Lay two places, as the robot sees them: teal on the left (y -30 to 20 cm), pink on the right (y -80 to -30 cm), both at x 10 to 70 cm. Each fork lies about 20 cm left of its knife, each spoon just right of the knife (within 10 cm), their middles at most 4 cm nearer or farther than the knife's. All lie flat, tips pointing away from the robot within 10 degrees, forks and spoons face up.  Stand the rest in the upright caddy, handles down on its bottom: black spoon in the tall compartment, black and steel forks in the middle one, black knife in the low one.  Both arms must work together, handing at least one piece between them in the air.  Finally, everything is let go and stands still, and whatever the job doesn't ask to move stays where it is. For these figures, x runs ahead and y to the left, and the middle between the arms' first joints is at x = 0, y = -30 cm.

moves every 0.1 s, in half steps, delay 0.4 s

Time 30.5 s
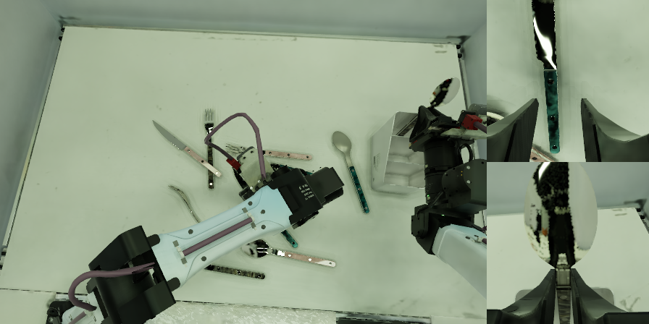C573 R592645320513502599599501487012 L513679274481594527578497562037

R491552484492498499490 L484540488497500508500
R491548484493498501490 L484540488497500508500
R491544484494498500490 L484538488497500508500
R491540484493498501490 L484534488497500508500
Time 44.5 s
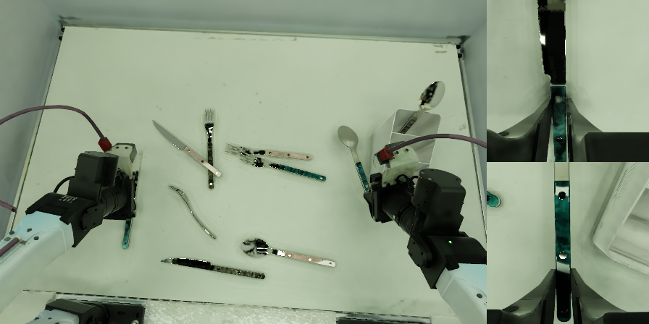C573 R568674282484575564597500524012 L430686278501594535600501495012

L524394519502498485500
R500496503 L525404529507496483500
R479490513498498515490 L532426528506492473500
R459484523494498529490 L537446524504490462500
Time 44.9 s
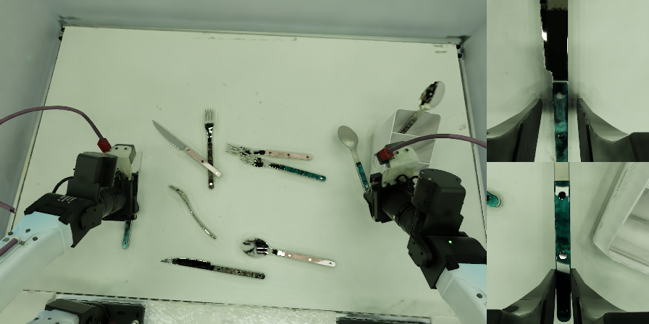C573 R568674282484575564597500524012 L430685277501595533600500495030

R437478531489496545490 L550450533506488452505
R423484525481496554490 L561444551511488445505
R414488514475494559490 L572438564515488441506
R409490508472494562490 L576438574519488440500
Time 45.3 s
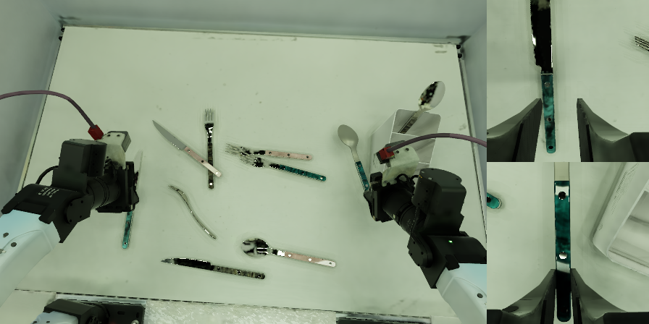C573 R567673283483574565597501524012 L434675280510593536600491496030

R407488507472492565490 L577438579520486437500
R406484505472492565490 L576436580521486439500
R407482507470492566490 L576436580520486437505
R406476511473492566490 L575438576520488437500
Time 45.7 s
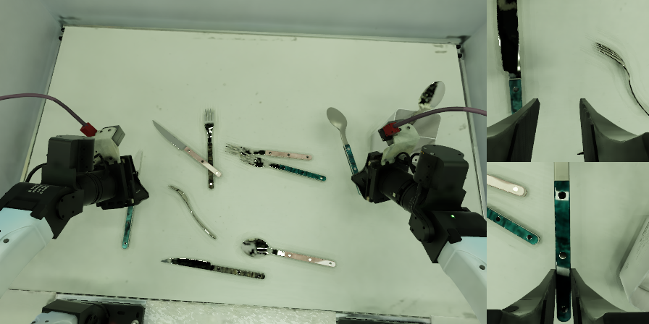C573 R559668291467571563594522525012 L440672283528589537595469503036

R407472515476492566490 L573440571518488436505
R408466520479492567490 L571444565517488437500
R409462521479492567490 L568442565517488437500
R411458525482492567490 L569436567520488437500
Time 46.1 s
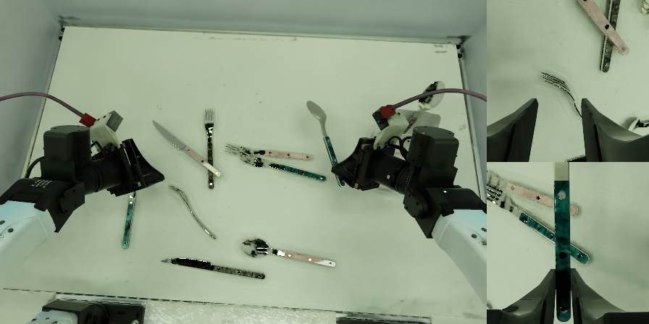C573 R548666295448565555584549522012 L450668292547576545583444508039

R413456526482492567490 L571432568521488436505
R413456526483492566490 L574428568522488438505
R416452526483492566490 L575424567524490436506
R417448527483490566490 L575420567527490437500
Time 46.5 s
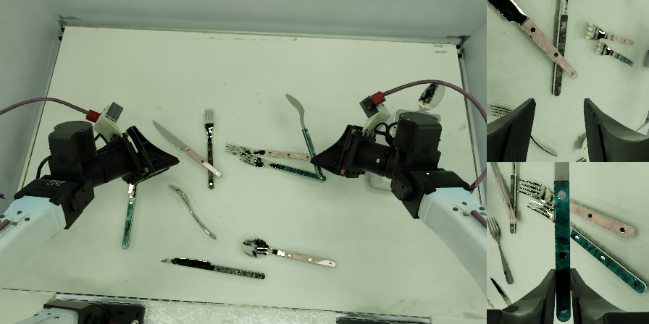C573 R536663300431553548567572517012 L458665300561560552564424512042

R422446529485490564490 L571416565527488437500
R423444530486490566490 L568414565528486435500
R425446524487492564490 L571412563528486441500
R428448515488492562490 L568412562528486446500
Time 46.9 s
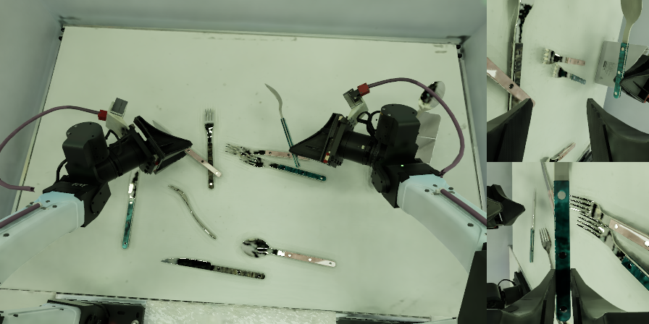C573 R523660305418536544544589509012 L467663308570540559540409514048

R450452507493492546490 L550412554527486458500
R458454497498494531490 L546408555529488469500
R465460494503496519490 L541414549525490480500
R465470494504498510490 L542428545522492486500
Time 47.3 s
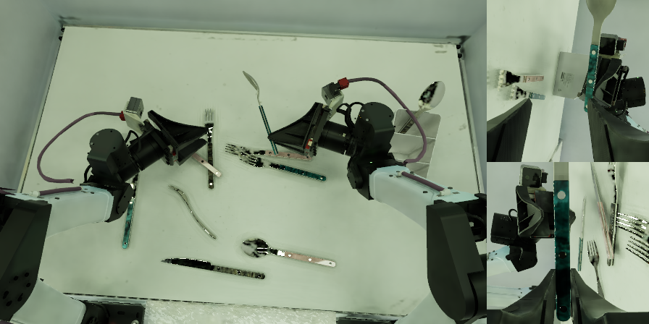C573 R511657311410515540517599501012 L477662313574521564515402514049

R463486495 L541444538518494490500
R473496500 L533458532513496494500
R483502502 L526464530512496495500
R487504503 L524460530513494497500
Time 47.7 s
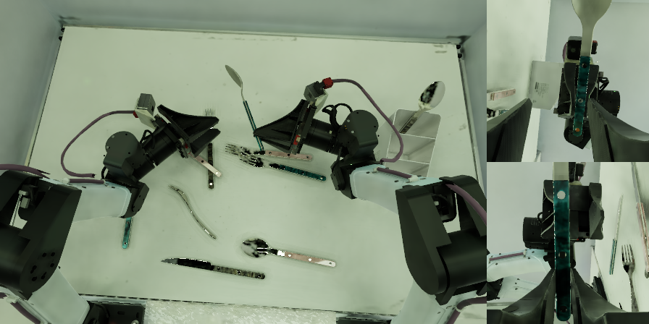C573 R504651310407502537501600499012 L483657318573508567503400509049

R489506502 L525464529512496495500
R484506500 L528468526510496496500
R484506500 L528470526509496498500
R490506501 L522470526509496498500
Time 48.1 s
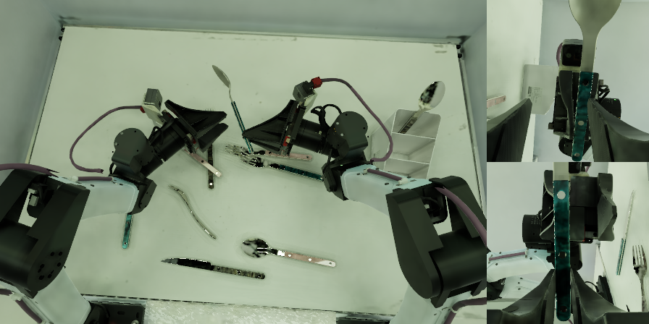C573 R499650309406500535500600500012 L487655320573505568501400507049

R496506501 L518470521509496498500
R496506498 L519470518510498496500
R496506495 L519470518510500496500
R496506495 L517470517509500498500
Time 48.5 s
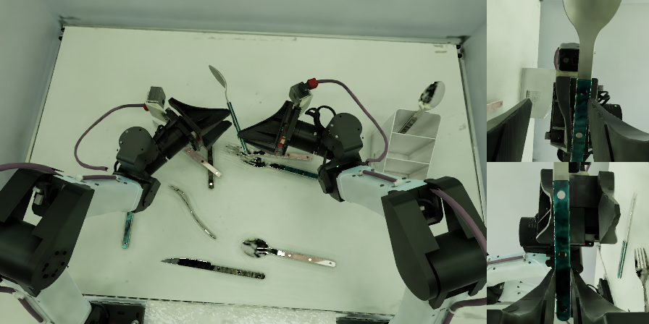C573 R496650309407500537500600500012 L489654321573505569501400506049

R496506495 L517468517510500496500
R496506493 L516470512509500498500
R496508490 L514476507507500496500
R500508494 L504490505
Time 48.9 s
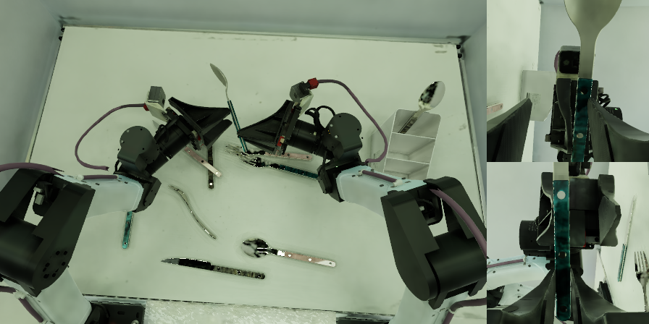C573 R496649310408500538500600500012 L489654322572505569501400506049

R508508501 L493498504
R508508503 L491500505
R508506503 L494500502
R505504503 L496500501
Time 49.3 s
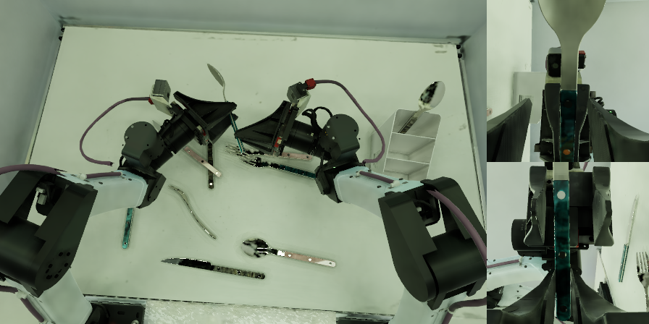C573 R495649309407499537499600500012 L493651323573501568499400502049

R504504502 L496500501
R504504502
R504504502
R504504502
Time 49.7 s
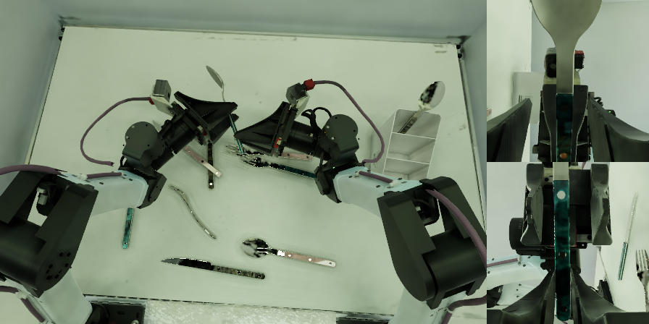C573 R495650309407500536500600500012 L493651323573501568499400502049

R504504502
R504504502 L497502500
R503504500 L497504500
L497504500
L499504498
L499504498
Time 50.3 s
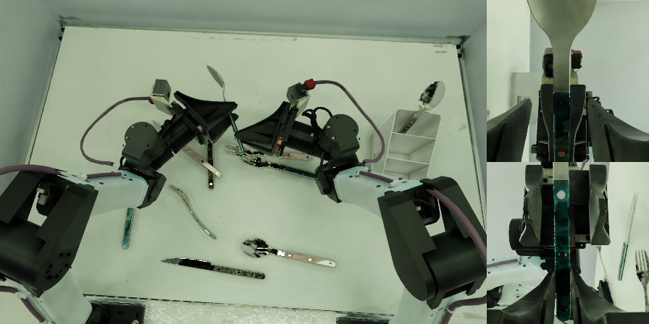C573 R495650309407500537500600500012 L493650323573500568499400502049

L499504498
L500504497
L500510497498500501490
L500516497498500501490
